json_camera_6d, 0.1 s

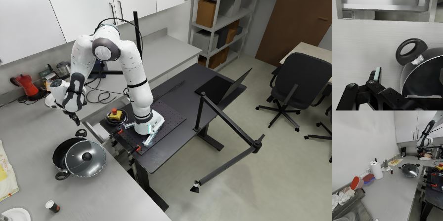R -617 77 1280, -4 66 75, 72 54 -44, 84. Camera 1187, 0 -69 -72
{"arm": {"position": [-0.617, 0.077, 1.280], "rotation": [0.693, -0.520, 0.499, 0.719, 0.541, -0.436], "gripper": 0.084}}

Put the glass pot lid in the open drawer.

{"arm": {"position": [-0.615, 0.089, 1.242], "rotation": [0.689, -0.524, 0.501, 0.722, 0.557, -0.410], "gripper": 0.084}}
